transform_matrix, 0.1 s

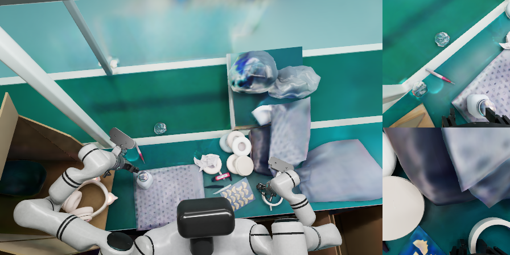R 169 -312 19, 0 0 -100, -50 -87 0, 28. L 305 251 202, 13 -11 -98, -64 -77 0, 60. Camera 59 18 1272, 33 -2 -94, -9 -100 -1
right matrix: 0.867 -0.498 0.003 0.169 -0.498 -0.867 0.000 -0.312 0.002 -0.001 -1.000 0.019; gripper: 0.028
left matrix: 0.754 -0.643 0.134 0.305 -0.633 -0.766 -0.113 0.251 0.175 0.001 -0.985 0.202; gripper: 0.060

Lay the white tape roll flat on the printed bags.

right matrix: 0.866 -0.500 0.002 0.169 -0.500 -0.866 -0.001 -0.312 0.002 -0.001 -1.000 0.019; gripper: 0.000
left matrix: 0.754 -0.643 0.135 0.305 -0.633 -0.766 -0.114 0.251 0.176 0.001 -0.984 0.202
